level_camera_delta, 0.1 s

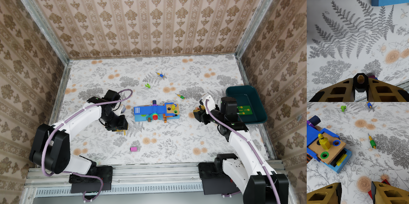R 200 805 412, -51 58 64, 79 2 61, 35. L -171 861 335, 34 94 -8, 94 -34 1, 13. Camera 939, -2 87 49, 100 2 0

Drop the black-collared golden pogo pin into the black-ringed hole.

R513491487494491496501 L536464530527521486487
